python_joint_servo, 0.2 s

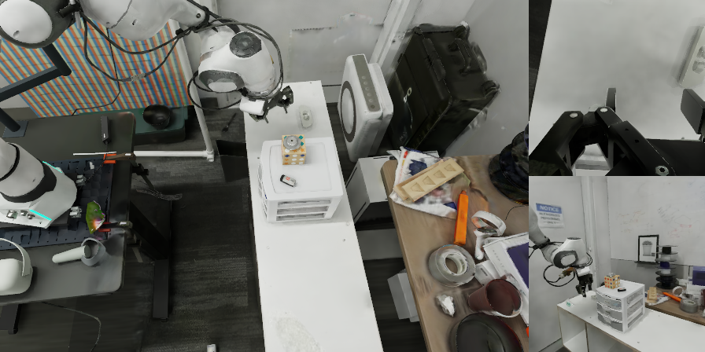R joints 38 39 -21 -106 35 155 64, 668 225 402, 24 15 -96, 91 31 27, 64. Camera 593 -421 1263, 3 45 -89, 100 -6 0
arm.servo_j([0.668, 0.677, -0.362, -1.845, 0.606, 2.702, 1.116])
arm.gripper.move(0.064)

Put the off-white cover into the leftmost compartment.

arm.servo_j([0.648, 0.977, -0.409, -1.396, 0.622, 2.553, 1.457])
